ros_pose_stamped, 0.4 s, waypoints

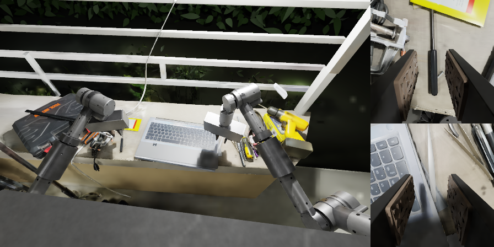R 536 -102 71, 24 -9 -97, -34 -94 0, 30. L 510 367 76, 25 6 -97, 26 -97 1, 24. Base. Head 7 51. Camera 85 9 722, 62 7 -78, 12 -99 0
right_pose: {position: {x: 0.5364, y: -0.1022, z: 0.0709}, orientation: {x: 0.977, y: -0.170, z: 0.126, w: 0.023}}
right_gripper: {position: 0.0296}
left_pose: {position: {x: 0.5097, y: 0.3672, z: 0.0761}, orientation: {x: -0.983, y: -0.129, z: -0.127, w: 0.014}}
left_gripper: {position: 0.0240}
base: {forward: 0.0000, left: 0.0000, turn_left: 0.000}
head: {pan: 0.121, tilt: 0.898}

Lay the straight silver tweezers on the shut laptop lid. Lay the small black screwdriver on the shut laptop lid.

right_pose: {position: {x: 0.5375, y: -0.1030, z: 0.0670}, orientation: {x: 0.979, y: -0.167, z: 0.113, w: 0.021}}
right_gripper: {position: 0.0167}
left_pose: {position: {x: 0.5062, y: 0.3665, z: 0.0714}, orientation: {x: -0.985, y: -0.130, z: -0.113, w: 0.015}}
head: {pan: 0.120, tilt: 0.897}
